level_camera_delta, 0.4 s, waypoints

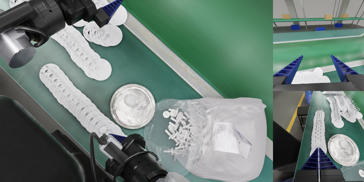R -73 955 18, -55 66 52, 65 -5 76, 5. L -70 785 389, 75 28 60, 62 0 -78, 103. Camera 1002, 0 99 15, 100 0 0

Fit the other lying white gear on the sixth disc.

R499504499500500500495
